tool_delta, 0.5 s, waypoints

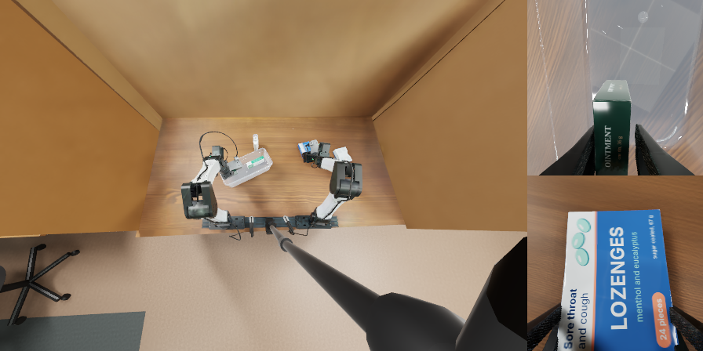R 307 903 460, -16 78 61, 97 1 24, 74. L -204 870 312, 15 98 14, 47 6 -88, 30. Camera 922, 0 95 32, 100 0 0

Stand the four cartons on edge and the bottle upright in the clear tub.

R537483450517500495489 L512497450503501501507
